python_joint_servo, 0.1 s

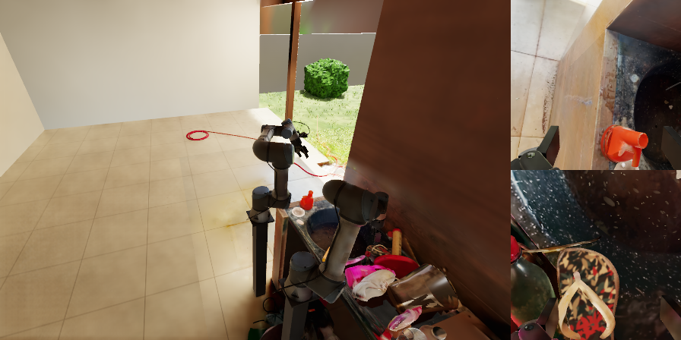R joints -63 -109 -108 -54 83 -119, 562 -195 67, 3 -12 -99, 57 82 -8, 87. L joints -31 -75 -109 -89 59 49, 419 481 320, 42 -30 -86, 9 -92 37, 88. Camera -475 -993 1208, 28 81 -51, 95 -32 0
right.servo_j([-1.092, -1.904, -1.885, -0.949, 1.453, -2.073])
right.gripper.move(0.087)
left.servo_j([-0.536, -1.313, -1.902, -1.549, 1.033, 0.860])
left.gripper.move(0.088)

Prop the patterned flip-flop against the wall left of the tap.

right.servo_j([-1.097, -1.913, -1.933, -0.893, 1.469, -1.920])
